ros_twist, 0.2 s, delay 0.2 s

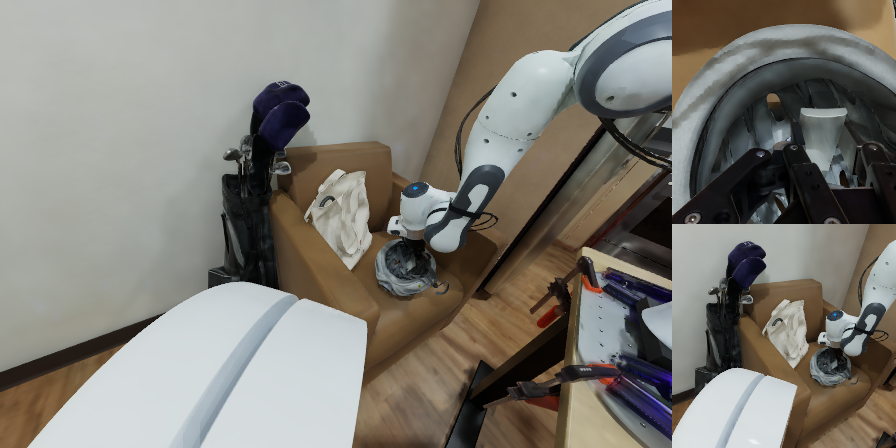R 510 -88 -107, -12 -35 -93, -93 36 -2, 31. Camera 333 600 472, 53 -61 -59, -70 -71 10

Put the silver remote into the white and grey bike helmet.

twist: {linear: {x: 0.000, y: 0.000, z: 0.000}, angular: {x: 0.00, y: 0.00, z: 0.00}}
gripper: {position: 0.000}
